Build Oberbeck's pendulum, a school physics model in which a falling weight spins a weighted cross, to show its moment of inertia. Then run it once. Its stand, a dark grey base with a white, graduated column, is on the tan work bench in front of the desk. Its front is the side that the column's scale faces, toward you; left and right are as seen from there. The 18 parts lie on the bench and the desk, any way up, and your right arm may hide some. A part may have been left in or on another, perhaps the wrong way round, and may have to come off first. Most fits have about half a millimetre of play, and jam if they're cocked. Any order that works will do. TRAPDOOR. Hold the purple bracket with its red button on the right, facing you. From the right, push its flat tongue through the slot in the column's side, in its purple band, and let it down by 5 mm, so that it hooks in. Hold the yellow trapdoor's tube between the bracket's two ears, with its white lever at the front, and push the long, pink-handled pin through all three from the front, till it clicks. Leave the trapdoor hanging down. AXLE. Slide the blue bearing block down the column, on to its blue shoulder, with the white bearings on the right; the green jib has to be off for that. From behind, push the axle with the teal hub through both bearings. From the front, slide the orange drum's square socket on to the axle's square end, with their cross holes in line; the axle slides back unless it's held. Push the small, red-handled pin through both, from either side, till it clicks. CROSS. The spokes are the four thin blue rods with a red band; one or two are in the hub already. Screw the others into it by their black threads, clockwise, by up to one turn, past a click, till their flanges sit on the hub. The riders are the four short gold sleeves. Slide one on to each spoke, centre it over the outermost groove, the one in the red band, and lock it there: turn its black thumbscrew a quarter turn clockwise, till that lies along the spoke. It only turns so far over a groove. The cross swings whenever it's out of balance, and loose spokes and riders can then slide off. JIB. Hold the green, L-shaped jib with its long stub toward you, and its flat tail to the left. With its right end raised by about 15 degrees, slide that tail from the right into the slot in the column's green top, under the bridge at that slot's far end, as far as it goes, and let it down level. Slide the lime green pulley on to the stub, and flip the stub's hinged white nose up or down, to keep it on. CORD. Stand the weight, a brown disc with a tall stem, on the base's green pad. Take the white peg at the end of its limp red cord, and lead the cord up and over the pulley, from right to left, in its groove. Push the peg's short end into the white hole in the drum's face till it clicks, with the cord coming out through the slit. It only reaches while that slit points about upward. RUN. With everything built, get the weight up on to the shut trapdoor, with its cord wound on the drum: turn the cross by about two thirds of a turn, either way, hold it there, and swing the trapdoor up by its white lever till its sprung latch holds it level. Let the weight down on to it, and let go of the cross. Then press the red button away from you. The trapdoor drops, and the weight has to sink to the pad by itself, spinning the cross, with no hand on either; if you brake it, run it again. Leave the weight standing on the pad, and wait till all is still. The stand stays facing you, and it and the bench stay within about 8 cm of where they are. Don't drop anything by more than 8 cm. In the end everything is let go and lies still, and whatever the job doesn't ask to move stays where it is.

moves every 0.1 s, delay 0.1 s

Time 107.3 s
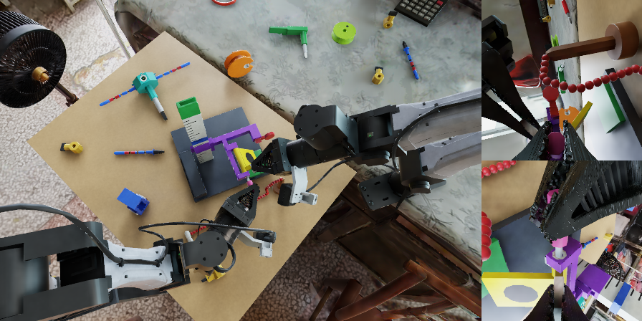C569 R502649302420561497442423475005 L505655294555519581477597492010

L461488539504477499491
L460488539504476500491
L460488539504476500491
L457488541504475500491
L455488542504474500491
L455487542504474500491
L453487544505472500491
L451486546505471500491
L450486546505471500491
L449486548505470500491
L446485550505468500491
L446486550505468500491
L447486550505468500491
L447486550505468500491
L447486549505468500491
L447486549505468500491
L447486549505468500491
L447485549505468500491
L447486549505468500491
L447486549505468500491
L447486549505468500491
L447485549505468500491
L447486549505468500491
L447486549505469500491
L500500500500500500491
hold
L498500502
L497499503
L495498504501496500491
L493497506501494500491
L491497508501493500491
L489497511501492500491
L489496511501492500491
L487496513502491500491
L485496516502490500491
L484496516502489500491
L482495518502488500491
L480495521502487500491
L480495522502487500491
L478494524502486500491
L476493526503485500491
L475493527503484500491
L472492528503483500491
L470491530503482499491
L469491530503481499491
L467490532503480499491
L465489534504479499491
L464489534504479499491
L462489535504478499491
L460488537504476499491
L460488537504476499491
L457487539504475499491
L455487540504474499491
L455487540504473499491
L452487542505472499491
L450486544505471499491
L450486543505471499491
L447486545505470499491
L445486547505468499491
L445486547505468499491
L445486546505468499491
L445486546505468499491
L445486546505468499491
L445486546505468499491
L445486546505468500491
L445486547505468499491
L445486546505468499491
L445486546505468500491
L445486546505468500491
L445486546505468499491
L445486547505468499491
L445486547505468499491
L500500500500500500491
hold
L498499502
L498499502
L495498504501496500491
L493497506501494500491
L490497509501492500491
L488496512501491500491
L486496515502490500491
L483496517502488500491
L481495520502487500491
L478495523502486500491
L476494526502485500491
L473493528503483500491
L473493528503483500491
L470492530503482499491
L468491532503480499491
L465490533503479499491
L463489535504478499491
L460489537504476499491
L458488538504475499491
L455487540504474499491
L453487542504472499491
L450487543505471499491
L448486545505469499491
L445486547505468499491
L445486546505468499491
L445486546505468499491
L445486546505468499491
L445486546505468499491
L445486546505468499491
L445486546505468499491
L445486546505468499491
L445486546505468499491
L445486546505468499491
L445486546505468499491
L445486546505468499491
L445486546505468499491
L445486546505468499491
L500500500500500500491
hold
L498499503
L497499503
L495498505501496500491
L493497507501494500491
L490496510501493500491
L488496513502491500491
L486495515502490500491
L483494518502489500491
L480494521502487500491
L478494524503486500491
L475493526503485500491
L473492529503483499491
L473493529503483499491
L470492531503482499491
L467491532503480499491
L465490534504479499491
L462489536504478499491
